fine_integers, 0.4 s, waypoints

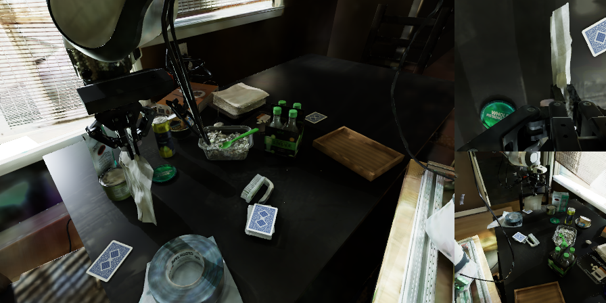R 611 295 236, 0 0 -100, 25 97 0, 9. Camera 194 497 534, 50 -63 -60, -80 -60 -4
61101,29500,23575,-3953,-31129,1,876

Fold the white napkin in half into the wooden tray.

61069,29500,23365,-3971,-31124,29,19
